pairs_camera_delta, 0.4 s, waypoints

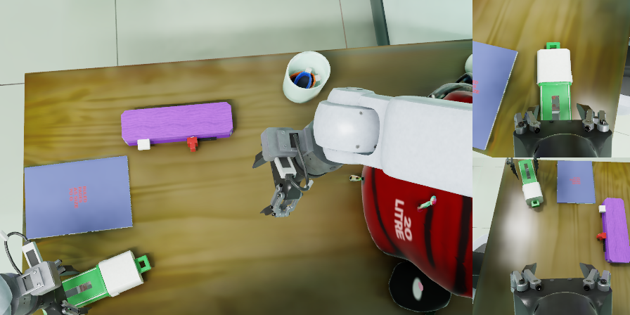R 39 55 1067, -38 32 87, -15 -95 28, 80. L -291 252 1170, 30 16 94, 39 88 -27, 71. Camera 1229, 0 -28 -96

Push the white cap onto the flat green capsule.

R: position x=+0 y=-1 z=+0 rotation rx=+0.1 ry=+0.5 rz=-0.5 grip=+1 | L: position x=-1 y=-22 z=-67 rotation rx=+0.3 ry=-0.2 rz=+0.0 grip=+1
